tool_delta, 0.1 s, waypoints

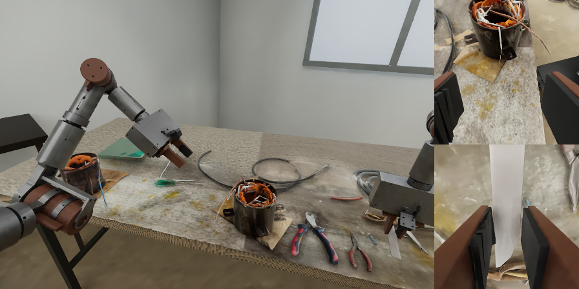R 464 435 385, 0 100 1, -86 -1 51, 18. L -94 291 510, 71 68 -17, -24 0 -97, 50. Base. Camera 502, 0 44 90, 100 -1 0

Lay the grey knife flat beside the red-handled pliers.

R500479515499500476482 L500500500500500500501 B500500499
